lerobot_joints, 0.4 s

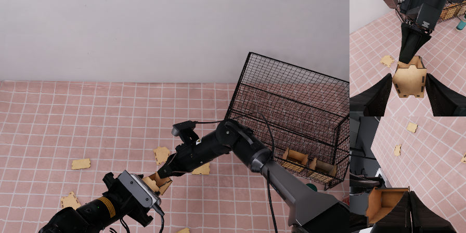R joints 28 104 -75 53 61 -31, 265 33 173, -19 70 -69, 51 -53 -68, 2. L joints -45 61 -39 -8 22 7, 217 71 204, 52 -53 -67, -72 -70 -1, 51. Camera 18 8 939, 47 0 -88, 0 -100 1
{"right_j1.pos": 28.1, "right_j2.pos": 103.5, "right_j3.pos": -75.2, "right_j4.pos": 52.6, "right_j5.pos": 61.4, "right_j6.pos": -31.2, "right_grip.pos": 2, "left_j1.pos": -44.9, "left_j2.pos": 60.9, "left_j3.pos": -38.5, "left_j4.pos": -8.4, "left_j5.pos": 22.1, "left_j6.pos": 6.9, "left_grip.pos": 51}

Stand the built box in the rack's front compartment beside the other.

{"right_j1.pos": 28.1, "right_j2.pos": 103.5, "right_j3.pos": -75.2, "right_j4.pos": 52.7, "right_j5.pos": 61.3, "right_j6.pos": -31.2, "right_grip.pos": 0, "left_j1.pos": -44.9, "left_j2.pos": 60.9, "left_j3.pos": -38.5, "left_j4.pos": -8.3, "left_j5.pos": 22.1, "left_j6.pos": 6.9, "left_grip.pos": 70}
